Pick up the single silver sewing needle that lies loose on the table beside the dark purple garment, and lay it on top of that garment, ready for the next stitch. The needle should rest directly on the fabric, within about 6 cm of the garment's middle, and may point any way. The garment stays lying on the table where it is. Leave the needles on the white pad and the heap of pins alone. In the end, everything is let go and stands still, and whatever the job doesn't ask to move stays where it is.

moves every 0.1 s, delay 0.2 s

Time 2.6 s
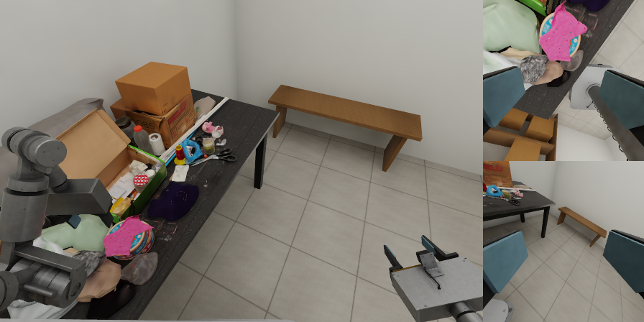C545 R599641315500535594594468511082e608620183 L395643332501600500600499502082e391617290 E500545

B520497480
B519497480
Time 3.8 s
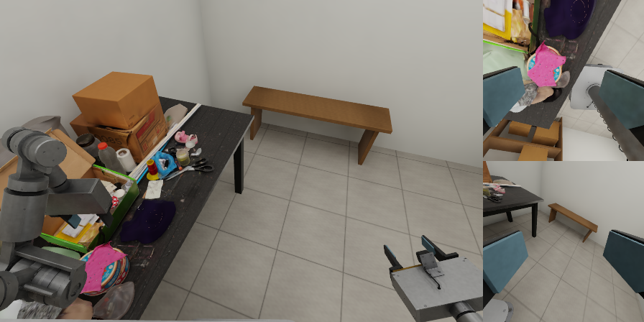C545 R599641315500535594594468511082e608620183 L395643332501600500600499502082e391617290 E500545

B520497480
B520496480
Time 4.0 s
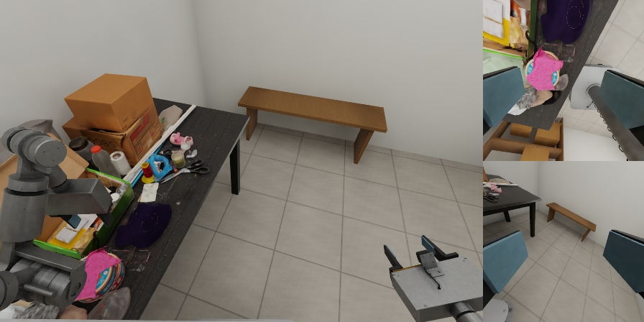C545 R599641315500535594594468511082e608620183 L395643332501600500600499502082e391617290 E500545

B520496480
B519496480
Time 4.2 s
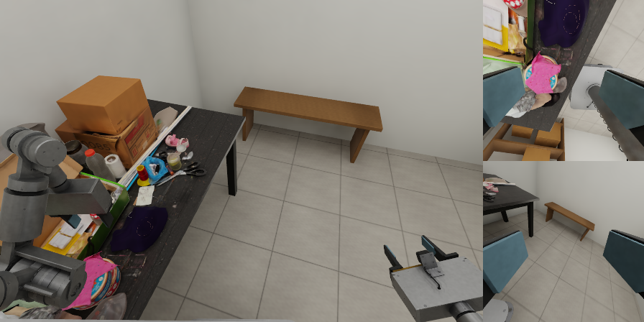C545 R599641315500535594594468511082e608620183 L395643332501600500600499502082e391617290 E500545

B519496480
B519497480
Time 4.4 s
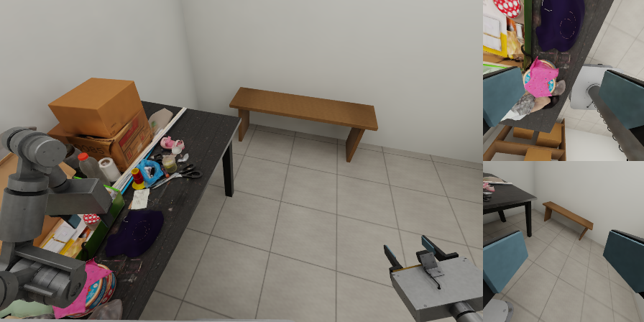C545 R599641315500535594594468511082e608620183 L395643332501600500600499502082e391617290 E500545

B519497480
B520497480
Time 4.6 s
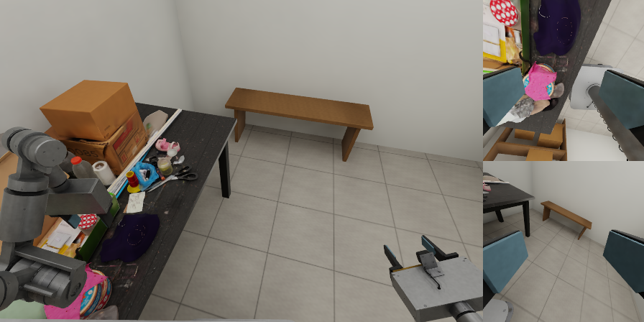C545 R599641315500535594594468511082e608620183 L395643332501600500600499502082e391617290 E500545

B520496479
B520496480
